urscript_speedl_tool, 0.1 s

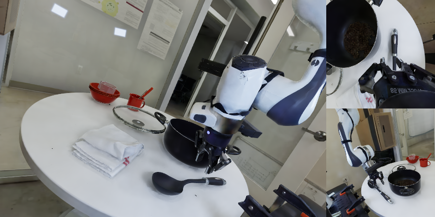R 239 244 494, 21 93 31, 53 17 -83, 46. Camera 315, 10 24 97, 93 -38 0

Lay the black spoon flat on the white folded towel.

speedl(in_tool([0.027, 0.029, 0.011, 0.00, 0.00, 0.00]), a=5)
rq_move(121)
